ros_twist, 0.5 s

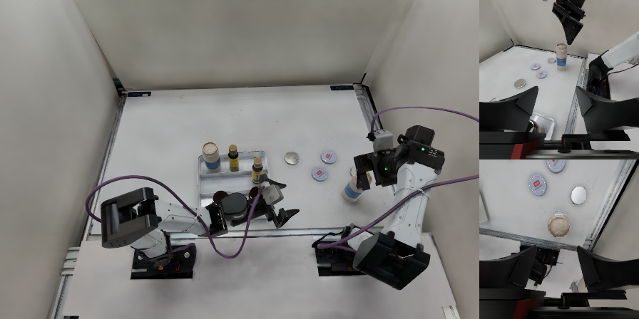R 171 -369 189, 41 8 -91, 21 -98 0, 86. L 126 -107 182, 35 -94 -1, -94 -35 0, 85. Camera -189 35 950, 51 1 -86, -2 -100 -2

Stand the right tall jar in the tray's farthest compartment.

right_twist: {linear: {x: 0.021, y: -0.001, z: -0.040}, angular: {x: 0.00, y: 0.00, z: 0.00}}
right_gripper: {position: 0.086}
left_twist: {linear: {x: 0.000, y: 0.000, z: 0.000}, angular: {x: 0.00, y: 0.00, z: 0.00}}
left_gripper: {position: 0.086}
